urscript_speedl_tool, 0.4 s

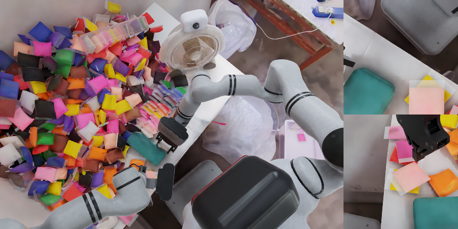R -28 796 86, -35 82 -45, -78 0 62, 47. L -107 778 -34, -5 100 1, -12 0 -99, 0. Camera 849, 0 97 26, 100 0 0

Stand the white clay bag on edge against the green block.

speedl(in_tool([0.005, 0.000, 0.006, 0.00, 0.00, 0.00]), a=5) # right
rq_move(143) # right
speedl(in_tool([0.014, -0.001, 0.035, 0.01, -0.05, 0.00]), a=5) # left
rq_move(255) # left
